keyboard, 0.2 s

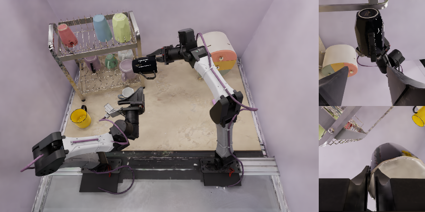R -39 603 598, -89 40 24, 12 70 -70, 8. L -80 650 426, -5 -15 99, 0 -99 -15, 67. Camera 954, 1 87 49, 100 -1 0

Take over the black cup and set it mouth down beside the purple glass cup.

R> x8 L> a1 r1 w1
